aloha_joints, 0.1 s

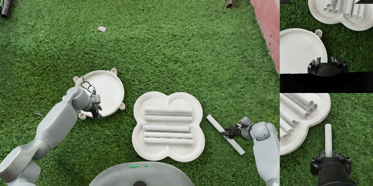R joints -52 47 16 53 -4 -20 -53, 390 -480 21, 22 24 -95, 61 -79 -6, 28. L joints 27 -57 21 -60 17 24 61, 488 228 67, 5 -20 -98, -98 -22 0, 44. Camera 147 -1 1211, 38 0 -92, 0 -100 -1
[0.464, -0.989, 0.363, -1.055, 0.296, 0.422, 1.059, 0.46, -0.910, 0.815, 0.272, 0.922, -0.068, -0.341, -0.918, 0.29]

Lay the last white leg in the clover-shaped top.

[0.476, -1.028, 0.369, -0.972, 0.303, 0.380, 1.018, 0.47, -0.938, 0.793, 0.286, 0.978, -0.055, -0.373, -0.927, 0.00]
